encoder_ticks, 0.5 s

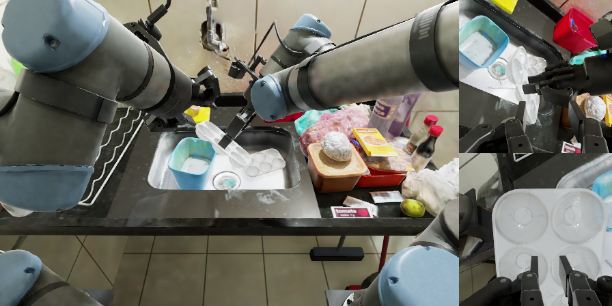R joints -55 -91 -125 -44 129 -30, 358 -14 176, -24 60 -76, 86 -22 -46, 23. L joints -117 -50 -137 -39 92 -54, 275 26 319, 64 -29 -71, 25 -80 54, 45. Camera -155 -36 613, 73 2 -68, 1 -100 -2
1422,1014,628,1552,3520,1708,23,718,1484,485,1608,3097,1439,45

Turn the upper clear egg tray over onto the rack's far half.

1419,1064,606,1539,3585,1776,0,718,1484,485,1608,3097,1439,45
